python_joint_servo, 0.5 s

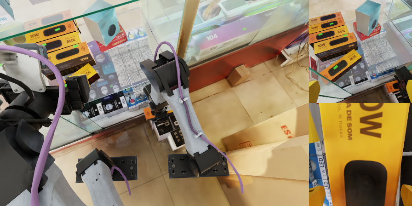R joints 26 150 52 15 12 101, 289 -55 254, 20 -13 -97, -95 -26 -16, 80. L joints 40 39 65 -65 32 25, 190 206 798, 84 2 -54, 1 -100 -2, 93. Camera -1 -1 1137, 35 -2 -94, -4 -100 1
right.servo_j([0.457, 2.623, 0.915, 0.259, 0.205, 1.763])
right.gripper.move(0.080)
left.servo_j([0.693, 0.682, 1.134, -1.136, 0.553, 0.429])
left.gripper.move(0.093)

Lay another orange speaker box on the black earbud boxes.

right.servo_j([0.486, 2.437, 0.764, 0.240, 0.193, 1.775])
right.gripper.move(0.081)
left.servo_j([0.841, 0.674, 1.138, -1.159, 0.577, 0.452])
